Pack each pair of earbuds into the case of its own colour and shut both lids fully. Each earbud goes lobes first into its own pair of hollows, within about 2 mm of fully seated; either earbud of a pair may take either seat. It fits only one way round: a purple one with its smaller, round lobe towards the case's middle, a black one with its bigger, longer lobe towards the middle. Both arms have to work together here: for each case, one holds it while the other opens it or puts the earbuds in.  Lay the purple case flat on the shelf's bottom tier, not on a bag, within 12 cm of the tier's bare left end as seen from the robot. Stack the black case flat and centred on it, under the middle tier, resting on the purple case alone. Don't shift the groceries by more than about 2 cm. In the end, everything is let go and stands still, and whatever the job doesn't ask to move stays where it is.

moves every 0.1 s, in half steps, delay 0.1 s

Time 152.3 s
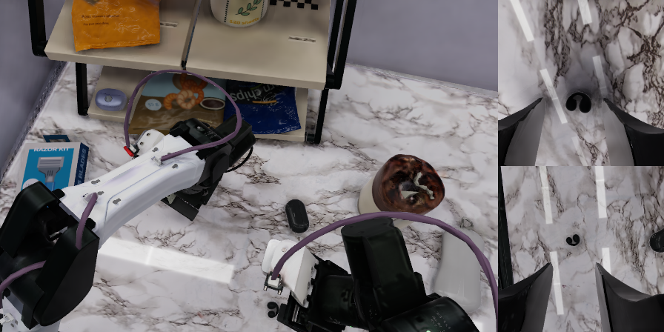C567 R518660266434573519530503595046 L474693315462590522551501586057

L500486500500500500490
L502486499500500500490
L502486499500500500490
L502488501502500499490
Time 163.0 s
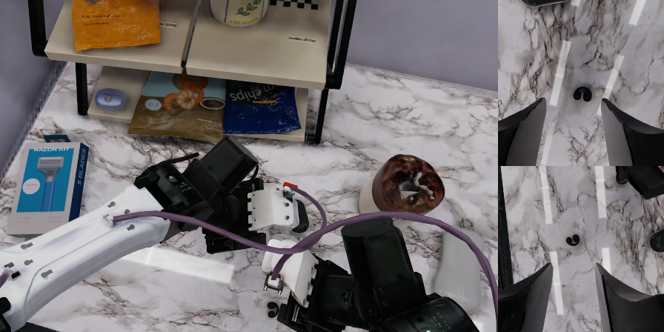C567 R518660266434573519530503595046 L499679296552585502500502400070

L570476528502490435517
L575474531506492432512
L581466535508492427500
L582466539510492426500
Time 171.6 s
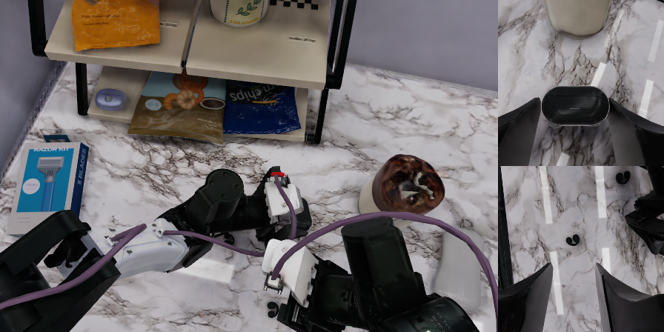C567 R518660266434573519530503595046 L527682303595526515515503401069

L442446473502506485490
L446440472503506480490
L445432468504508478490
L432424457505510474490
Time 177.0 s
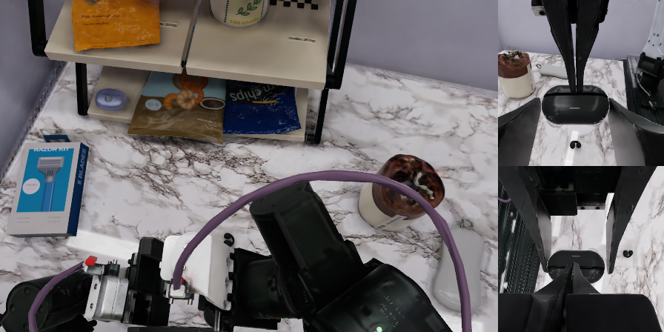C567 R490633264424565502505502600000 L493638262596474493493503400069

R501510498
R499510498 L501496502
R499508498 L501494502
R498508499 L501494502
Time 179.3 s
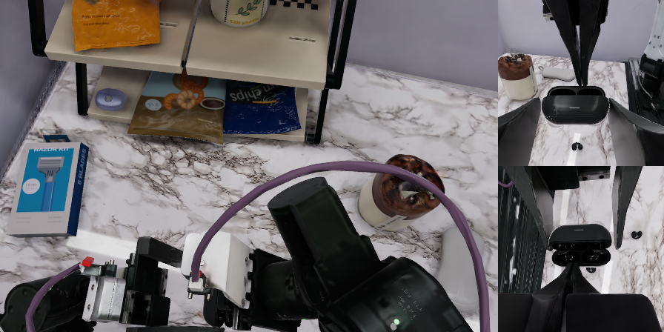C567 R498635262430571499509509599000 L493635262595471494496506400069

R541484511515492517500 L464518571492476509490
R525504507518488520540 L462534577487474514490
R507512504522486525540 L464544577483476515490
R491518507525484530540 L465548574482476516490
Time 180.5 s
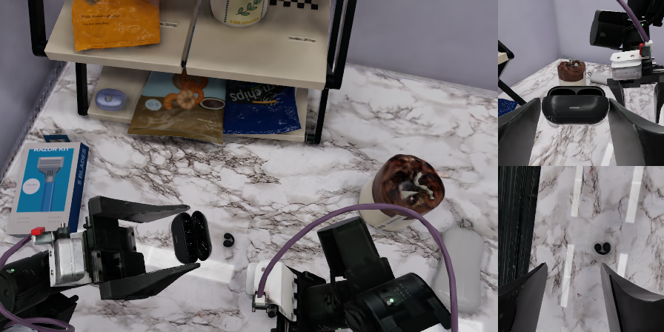C567 R513670257430571493508517598058 L482632281593467518522509403069

R475528551534488532500 L505538496484506511490
R471508550532488531500 L503530497488504508490
R469498552531488529500 L502524499491502507490
R469490551531490529500 L499514498495500504490
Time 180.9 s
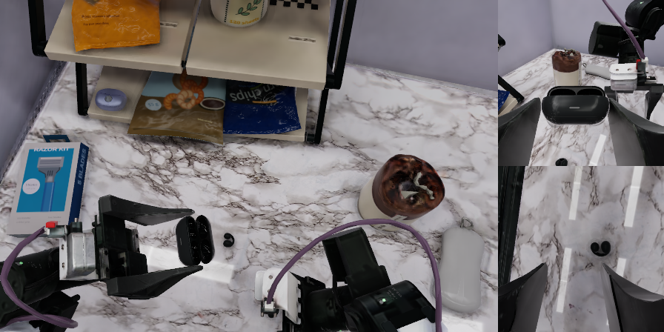C567 R514681258428569493506516599058 L483636281595473517519505402069

R471492546531490529500 L498508499
R474494541527490528500 L498504499
R473486543526490526500
R471480546526492526500
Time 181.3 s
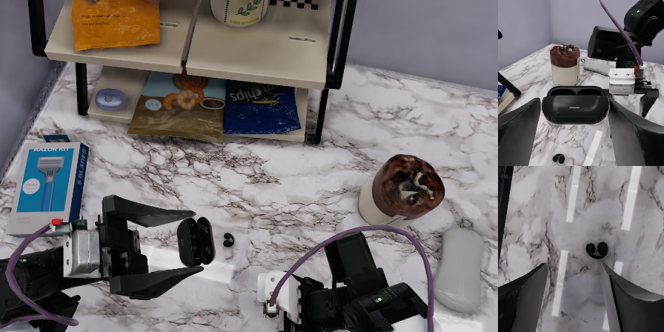C567 R515686258427568494505514599058 L483638281595475517519503402069

R473476543526492526500
R474478539526492526500 L500494500
R474478541526492524500 L500494500
R472476539524492524500 L500494500
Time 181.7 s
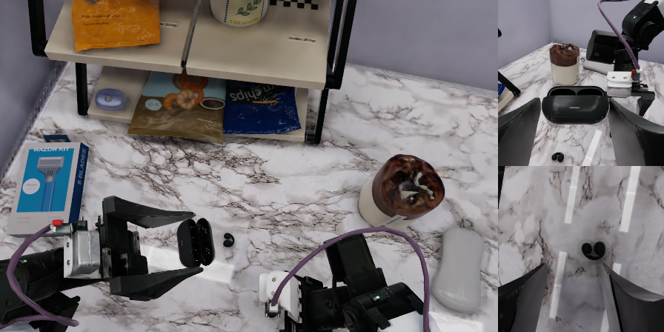C567 R515689259426567494504513599058 L483638281595475518519503402069

R472470539524492524500 L500496500
R472466539524492524500 L500496500
R471462537524492524500 L500496500
R471462537523494523500
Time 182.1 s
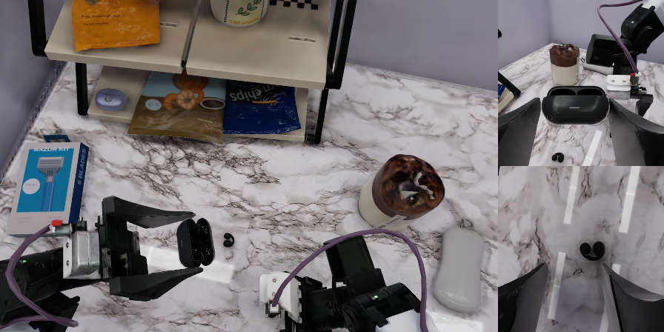C567 R515690259426567494503513599058 L483638281595475518519503402069

R471462537523494523500
R472462535521494523500
R474464532521494521500
R479468527518494518500
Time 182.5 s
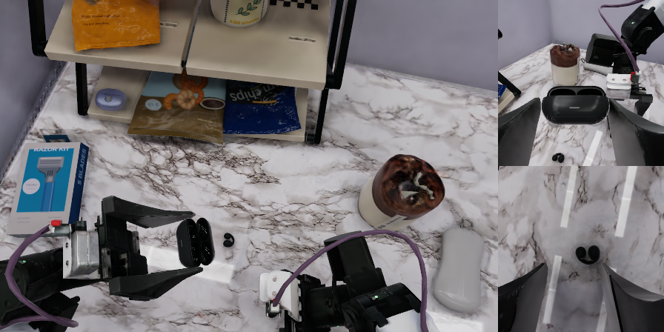C567 R513689261423564496502509600058 L483638281595474518519503402069

R483474521514496513500
R490478515509498508500
R494484510505500503500
R498488507
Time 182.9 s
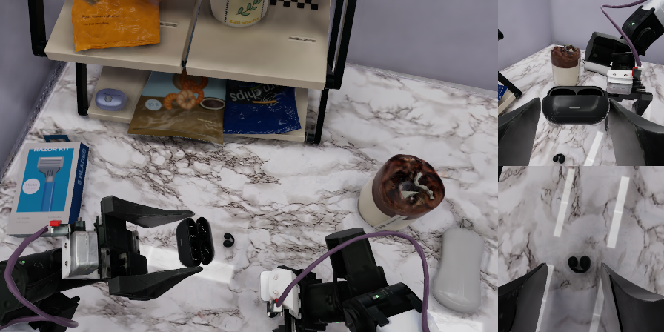C567 R511687263420560497500505600058 L483637281595474518519503402069

R500490506
R500492506
R501494502
hold
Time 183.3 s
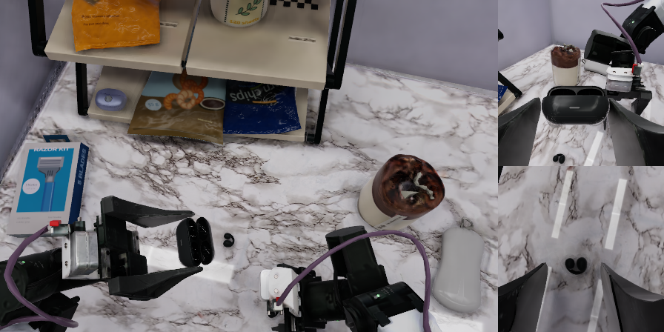C567 R511686264419559498500503600058 L483637281595474518519503402069

R503502497
R503504497
R503506497
R503506497
R503504497
R503504497
R503504497
R501504498
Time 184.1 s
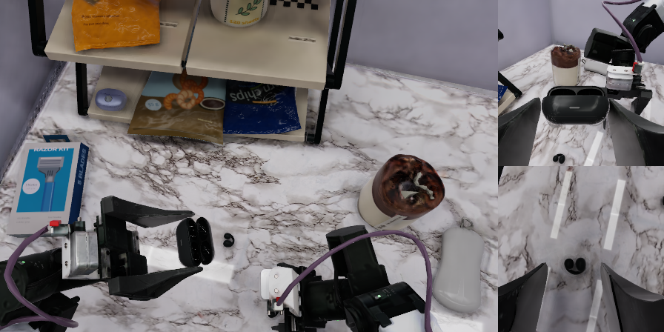C567 R511685264419559498500502600058 L483637281595474518519503402069

R502504499
hold
hold
hold
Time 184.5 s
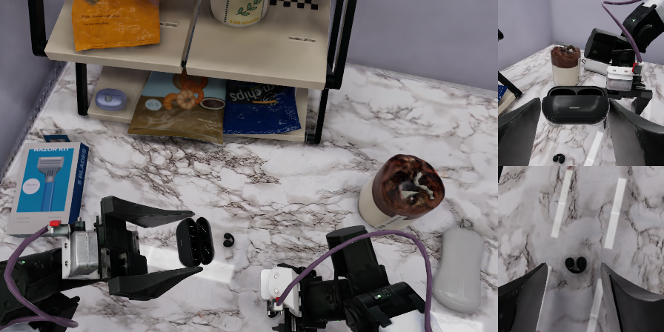C567 R511685264420560498500503600058 L483637281595474518519503402069

hold
R501510496
R504518493
R506524490500502500500
R506530490
R506530490
R505528495
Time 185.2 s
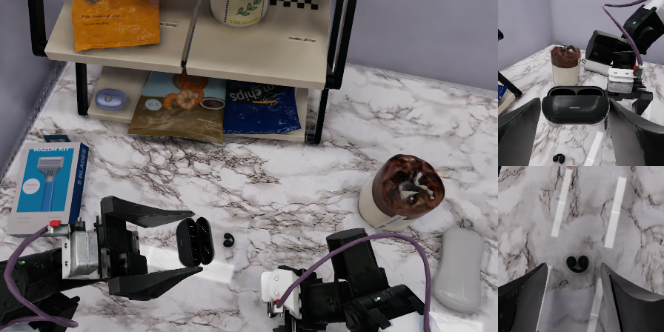C567 R511687263420560498500503600058 L483637281595474518519503402069

R502530499
R501534498
R501538498
R503534495
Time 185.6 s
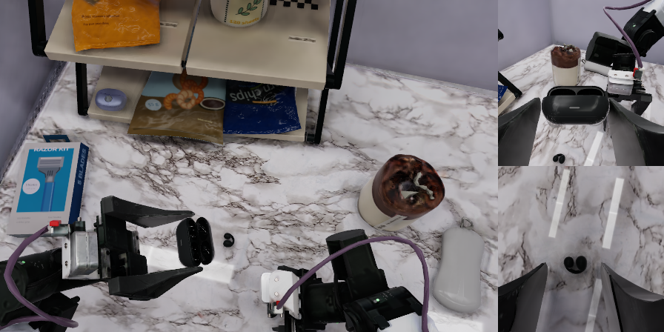C567 R511688264420560500500501600058 L483637281595474518519503402069

R502530493
R502524493
R504522491
R504524491
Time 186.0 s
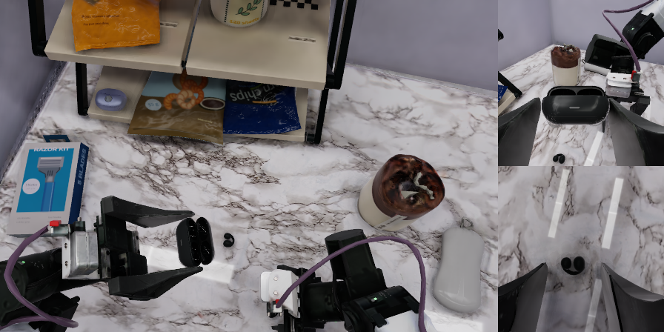C567 R511689265420560500500501600058 L483637281595474518519503402069

R503524489
R504520491
R503512495
hold
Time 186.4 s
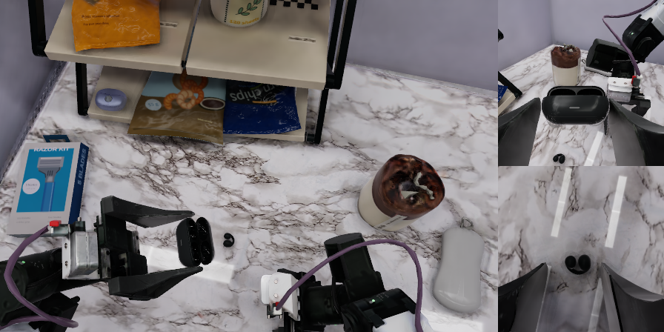C567 R512692263420560499501503600058 L483637281595474518519503402069

hold
hold
hold
R502500499498502501495
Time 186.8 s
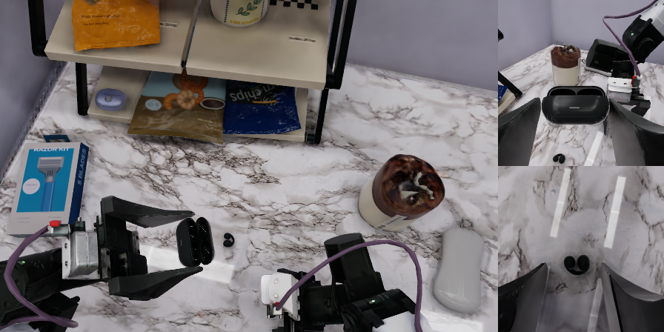C567 R511692263420560499501502600058 L483637281595474518519503402069

R500500500498502501495
R500500500498500501490
R499500498500500500490
R499500498500500500490
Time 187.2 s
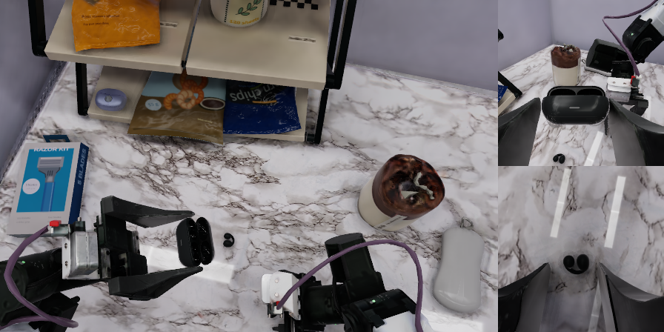C567 R512692263420560500501503600049 L483637281595474518519503402069

R499500498500500500490
R499500498500500500490
R499500498500500500490
R499500498500500500490
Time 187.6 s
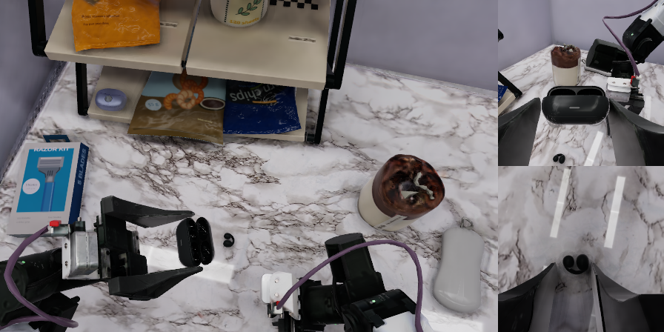C567 R512692264420560500502502600035 L483637281595474518519503402069

R499500498500500500490
R499500498498500501490
R499500498498500501490
R499498498498500501495
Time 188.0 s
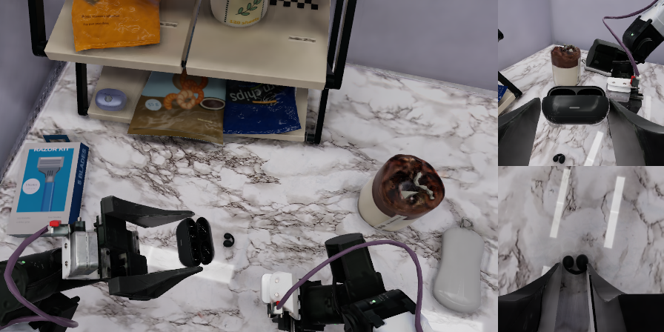C567 R512692264420560500502502600026 L483637281595474518519503402069

R499498498498500501495
R499500498500500500495
R499500498500500500505
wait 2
R499482498
R501466498
R499446496
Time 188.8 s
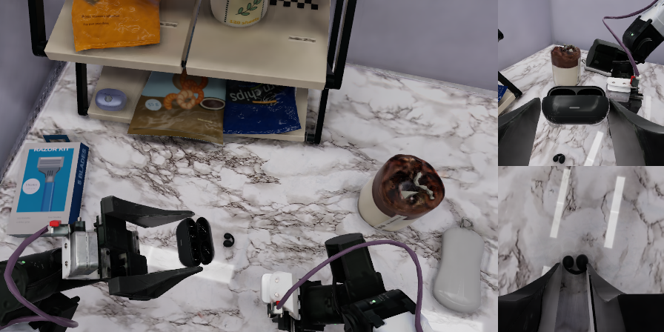C567 R512692263420560500502503600026 L483637281595474518519503402069

R496426501501500498500
R490402507503500497500
R487388512505502495500
R490410507503502495500
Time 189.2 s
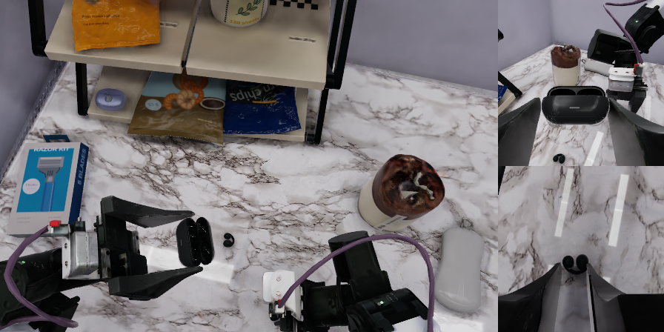C567 R512684263420560499503505600026 L483637281595474518519503402069

R489412497500502492500
R491414492497502488500
R488408493499502488500
R486394496501502489500 L514500475498510501490
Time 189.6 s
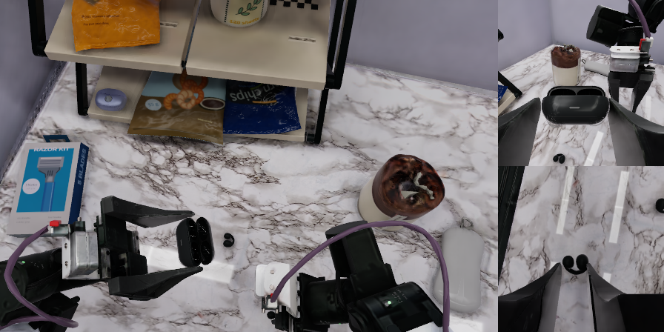C567 R510673262422563499504507600026 L483637281595474518519503402069

R490392493501504489500 L527500449500520500490
R491392490499506488500 L537500427498530501490
R490392488498506486500 L543504417498534501490
R492390486496506487500 L543504417498534501490
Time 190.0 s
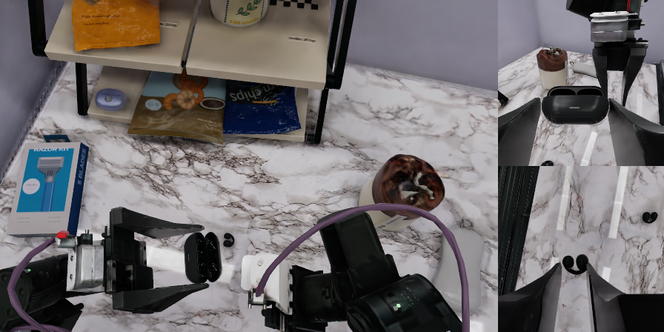C567 R507659263425566499505507600026 L487637274596473509510504401069

R494392485496504487500 L543506417499534502490
R493396483496504487500 L530504444499524502490
R493408483494504485500 L517504472499512502490
R493424483491504484500 L507504494
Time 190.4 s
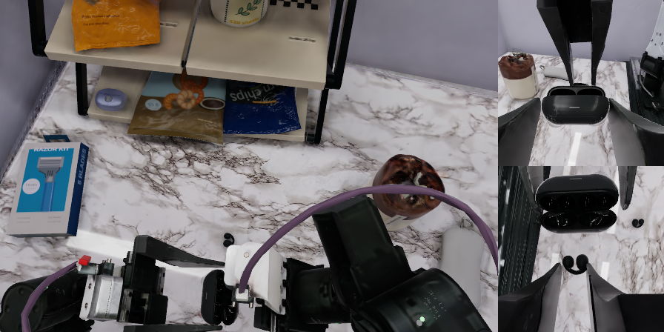C567 R505641262428569501507506600026 L493637262596473494495504400069

R490438486491506484500 L506504498
R490452486491506484500 L504504501
R488460487494504487500 L504504501
R491468490495504489500 L504504499
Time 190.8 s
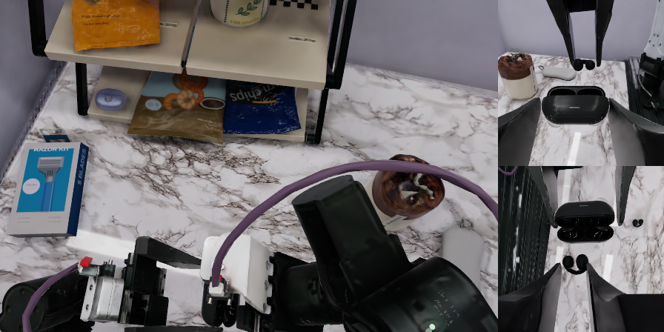C567 R502632260432573499509509599026 L493637262596474494494504400069

R491484496498502492500 L504502499
R492496500500502494500
R490506503
R487508504 L502496501
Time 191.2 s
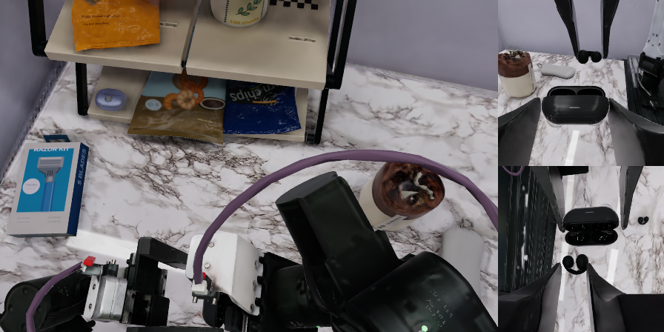C567 R501630259434575498510512599026 L493638262596475493494503400069

R485510506 L502496501
R484512509506500500500 L502494501
R485506513509500502500 L500494500
R488500516511500501500 L500492500
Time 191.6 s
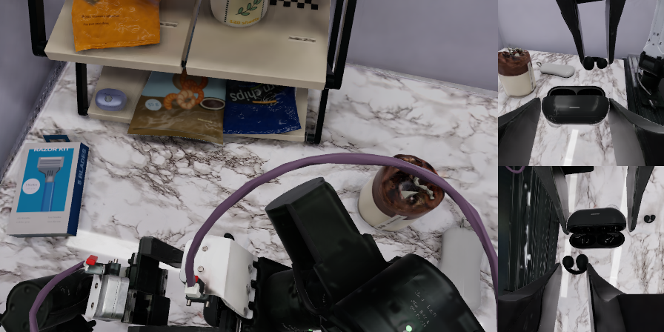C567 R500633258436576496511514598026 L493638262597475493494502400069

R488490516511500503500 L500494500
R490488515511500503500 L500494500
R489488513511498503500 L500496500
R491488513511498503500
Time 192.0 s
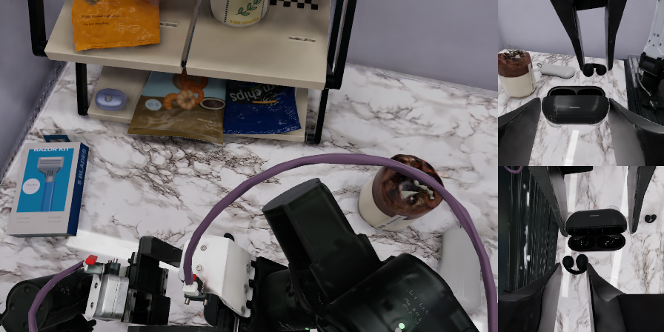C567 R500633258436577496511514598026 L493638262597475493494503400069

R491490513511498503500
R494490510509498502500
R496490507507500502500
R499492504
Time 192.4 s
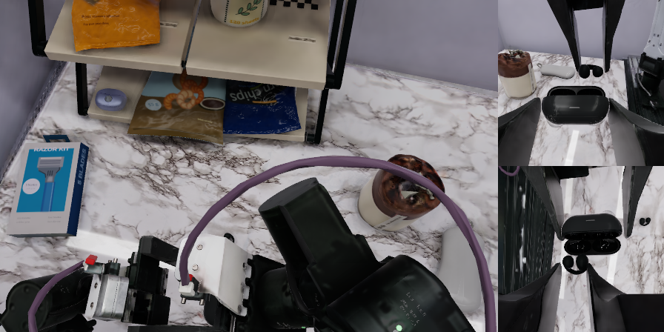C567 R499633259435576498511512599026 L493638262597475493494503400069

R499492502
R500492500
R500494500
R500494500
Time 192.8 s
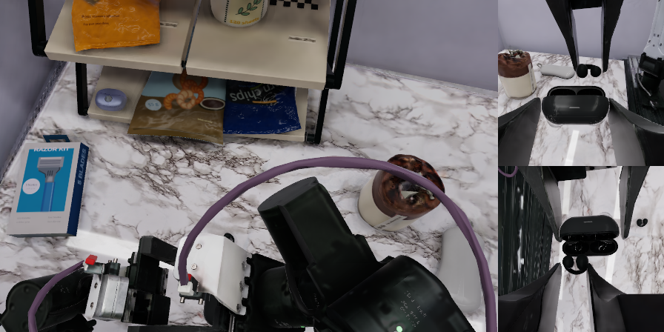C567 R499633260435576499511510599026 L493638262597475493494503400069

R501496498
hold
hold
hold
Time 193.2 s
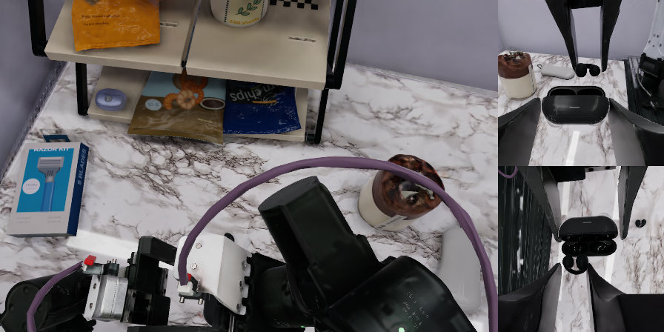C567 R498632260435576500511510599026 L493637262596474493494503400069

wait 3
R497506497
R493510498
R489512497
R487520499
R485524500
R488526501
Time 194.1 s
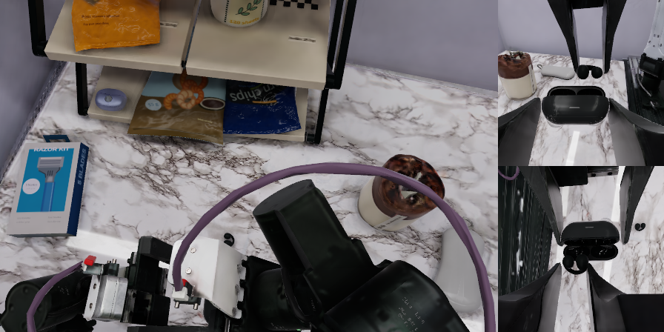C567 R497632260434575500510509599026 L493637262596474493494503400069

R490520503
R495518504
R499514502
R498514501
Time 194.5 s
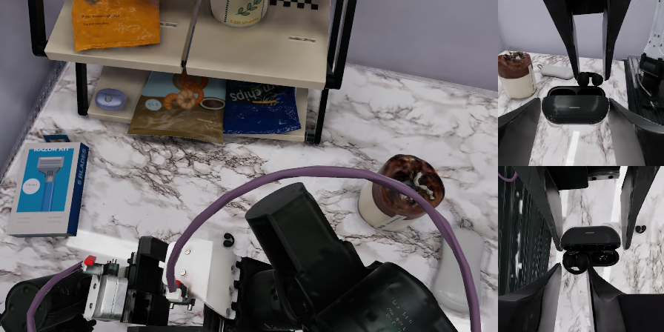C567 R496633260434575500510508599026 L493637262596474493494503400069

R500516500495504497500
R500516500495504497500
R500514500
R500508500
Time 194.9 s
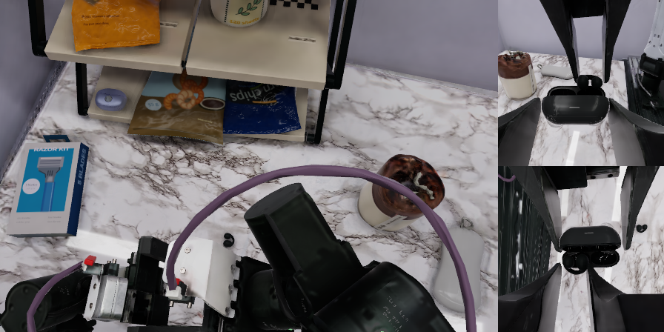C567 R496634260435576500511509599026 L493637262596474493494503400069

hold
hold
R496504499
R492506500
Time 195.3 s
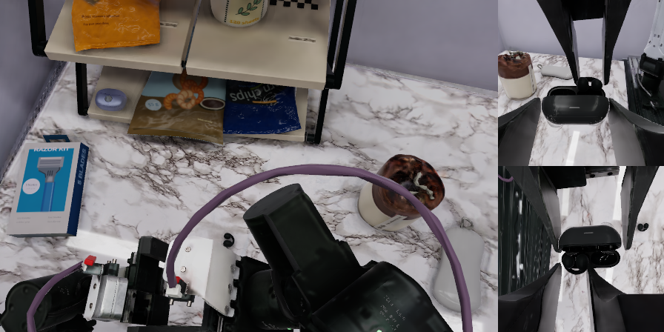C567 R496635260435576500512510599026 L493637262596474493494503400069

R490510501
R488510501
R488512503
R487512504
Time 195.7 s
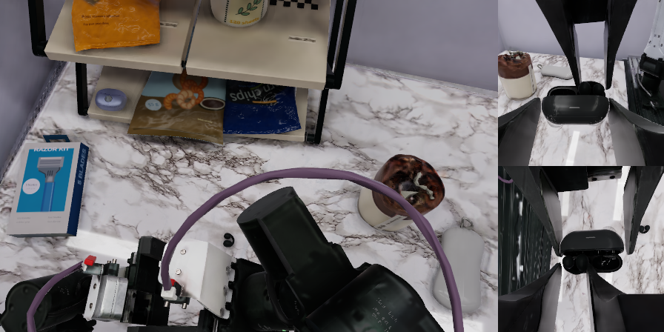C567 R494636259435576500511510599026 L493637262596474493494503400069

R487514506
R487514506
R491514507
R493512506
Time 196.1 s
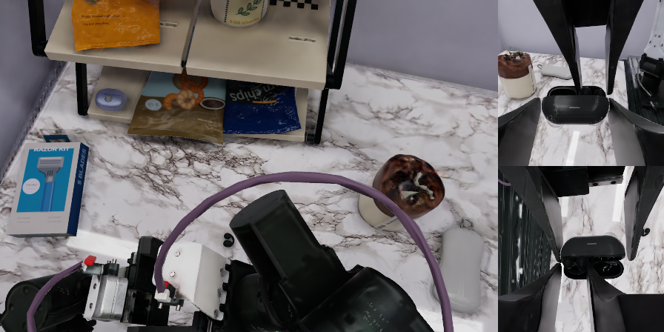C567 R493636259435576500512509599026 L493637262596474493494503400069

R493510506
R495510504
R495510504
R495510504
R495508504
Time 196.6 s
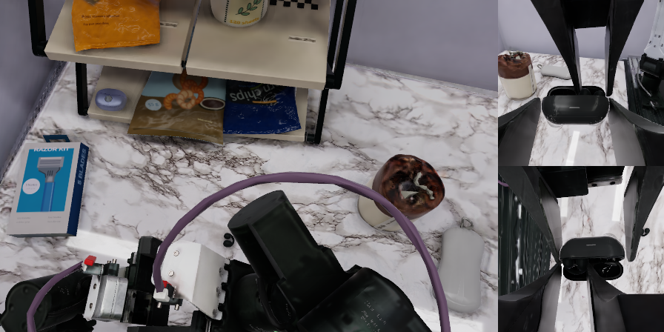C567 R493637260435576501512509599026 L493637262596474493494503400069

R497506503
hold
hold
R500502500500500500514
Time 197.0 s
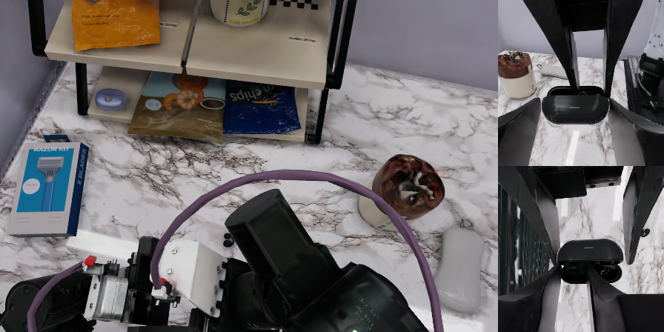C567 R492638260435576500512510599026 L493637262596474493493503400069

R500502500500500500506
hold
L499498504
L499498504
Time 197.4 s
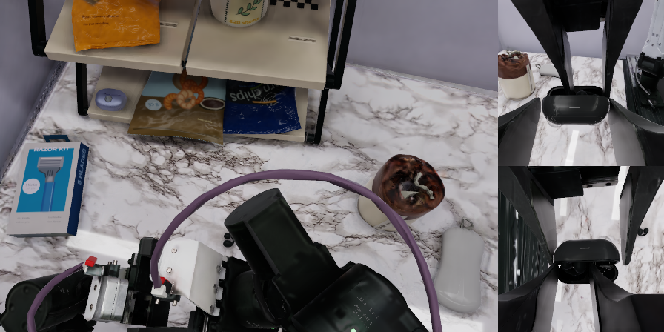C567 R492638260436576501512509599033 L493638261596475492492504400069

R499500496 L499498504
L499498504
L499498504
hold
R499496498
R498496499
R498496499
R498496499
R499496498
R499496498
R498496499
R499496498
R499496498
R499496498
R498496499
R499496498
R499496498
R499496498
R499496498
R499496498
R499496498
R499496498
R499496498
R499496498
R499496498
hold
R499496498
R501494498
R506490498
R510488497
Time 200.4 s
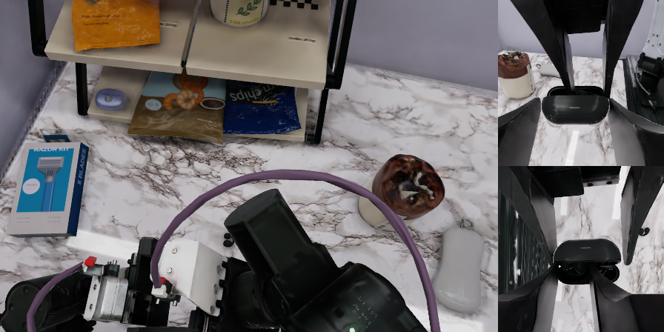C567 R492638260436577501512509599032 L493637262596475492493504400069

R513486496
R517486493 L501504498
R521484492 L501504496
R525482493 L500504494
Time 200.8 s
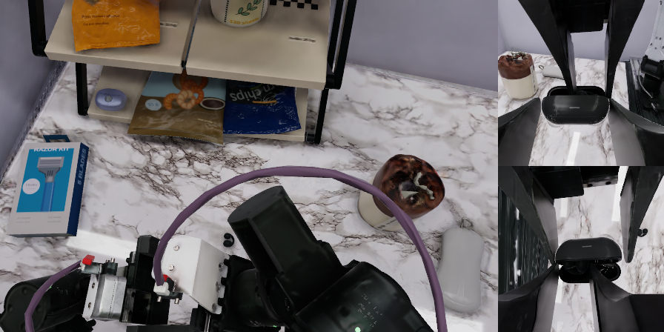C567 R492637261434575500512510599032 L493637263596473495495503400069

R529482494 L500506494
R533480493 L500506494
R537482498500502494500 L502506491
R560478500502502493500 L502506491
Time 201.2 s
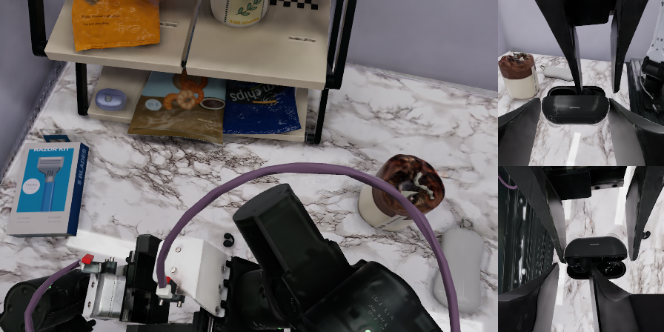C567 R493634259433574498510511599032 L493637263596473495496503400069

R580474502504502493500 L502506491
R581504523507498494500 L500506494
R569534539507494496500 L500504494
R552564550508488498500 L500502494
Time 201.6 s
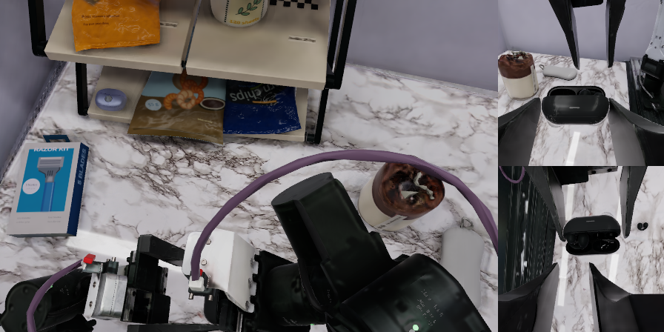C567 R501630261431572499510511599032 L493637262596474494495503400069

R538568539505488495500 L499500496
R528578548505488496527
R521584560508486498527
R524600570506486500519
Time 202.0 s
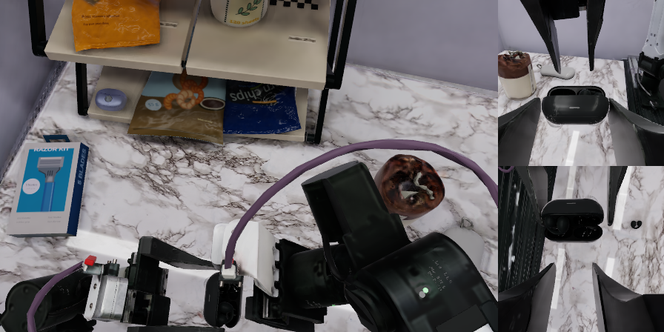C567 R504636265429570496505510599048 L493637262596474493493503400069

R523586560505490496500
R518588557506488498500
R511586555508486500500
R511596561507486502500
